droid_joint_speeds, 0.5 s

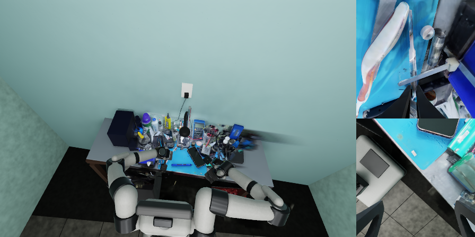R joints -45 88 -63 -132 55 48 -9, 318 -256 119, 18 18 -97, 70 -72 0, 84. L joints -52 28 -75 -89 -70 -22 -74, 465 93 34, 35 33 -88, -7 94 33, 7. Camera -100 -36 1203, 63 2 -78, 7 -100 3

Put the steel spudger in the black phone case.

[0.00, 0.00, 0.00, 0.00, 0.00, 0.00, 0.00, 0.07, -0.02, -0.17, 0.24, 0.40, -0.01, -0.22, 0.18, 1.00]
